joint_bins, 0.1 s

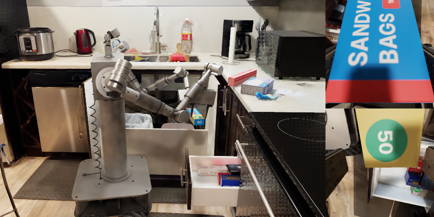R joints 156 -96 -88 -70 32 131 -50, 469 -150 763, -13 3 -99, 99 -4 -13, 78. L joints 46 112 -83 -86 -46 86 42, 469 6 723, 1 -74 -68, -100 -2 1, 63. Camera 25 -1707 1390, 14 93 -34, 99 -14 0

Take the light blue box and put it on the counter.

114 127 135 108 128 129 142 255 129 124 125 113 132 135 114 164
